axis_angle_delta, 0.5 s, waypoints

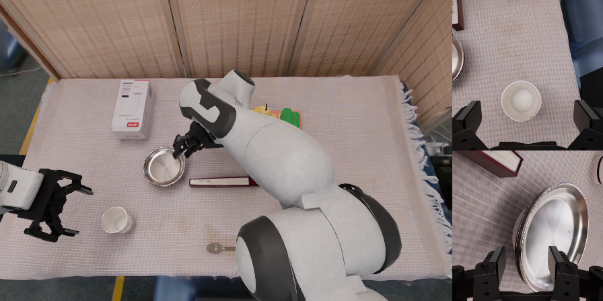R 572 117 68, -38 56 -74, -42 61 67, 40. L 332 287 244, -3 -39 -92, -100 6 0, 85. Camera 238 -72 873, 41 6 -91, 9 -100 -2

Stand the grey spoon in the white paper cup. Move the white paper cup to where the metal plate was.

right position: -4.6 -4.5 2.9; rotation: -0.29 -0.57 0.77 12.5; gripper: 4.0
left position: 1.9 4.1 -10.5; rotation: -0.98 0.12 -0.16 32.1
